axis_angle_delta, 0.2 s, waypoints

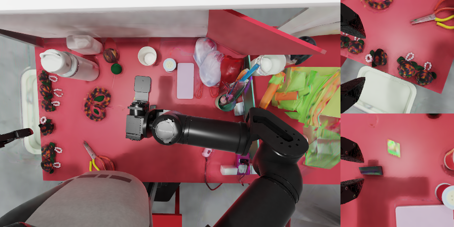R 221 -90 74, 0 0 -100, -9 -100 0, 32. L 147 375 146, -3 -5 -100, -33 94 -4, 78. Camera 296 -203 848, -10 4 -99, -1 -100 -4

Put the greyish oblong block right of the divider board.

right position: 0.0 0.0 -2.9; rotation: 0.91 -0.20 -0.35 0.2; gripper: 3.2
left position: 0.0 0.0 0.0; gripper: 7.8
